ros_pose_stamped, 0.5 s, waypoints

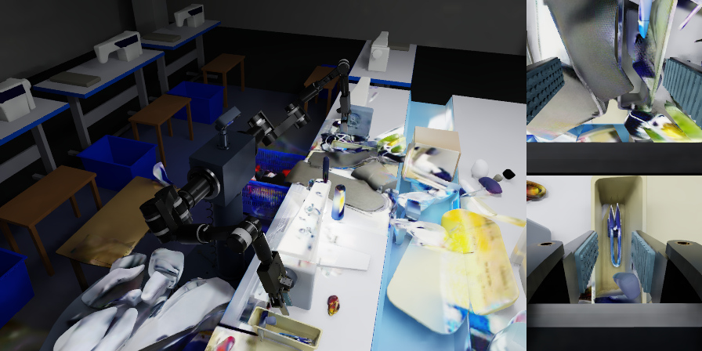R 632 -570 175, 34 4 -94, 10 -100 -1, 30. L 454 684 218, 17 2 -99, -12 99 0, 80. Base. Camera 943 -1360 1285, -37 74 -56, 89 45 0
right_pose: {position: {x: 0.6324, y: -0.5698, z: 0.1752}, orientation: {x: -0.984, y: -0.047, z: -0.173, w: 0.011}}
right_gripper: {position: 0.0297}
left_pose: {position: {x: 0.4543, y: 0.6841, z: 0.2182}, orientation: {x: -0.060, y: 0.995, z: 0.007, w: 0.085}}
left_gripper: {position: 0.0801}
base: {forward: 0.0000, left: 0.0000, turn_left: 0.000}

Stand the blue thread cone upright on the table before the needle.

right_gripper: {position: 0.0306}
left_pose: {position: {x: 0.4583, y: 0.6769, z: 0.2254}, orientation: {x: -0.050, y: 0.995, z: 0.003, w: 0.089}}
left_gripper: {position: 0.0843}
base: {forward: 0.0000, left: 0.0000, turn_left: -0.002}
